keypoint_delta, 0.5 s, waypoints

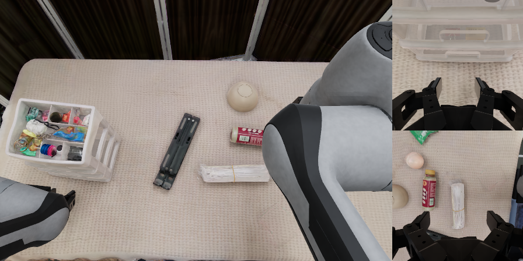R 203 532 179, 0 100 0, -1 0 -100, 85. L -413 778 111, 3 86 50, 99 3 -10, 50. Camera 839, -1 93 37, 100 1 0

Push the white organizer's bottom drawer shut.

L502495487500500500509502500
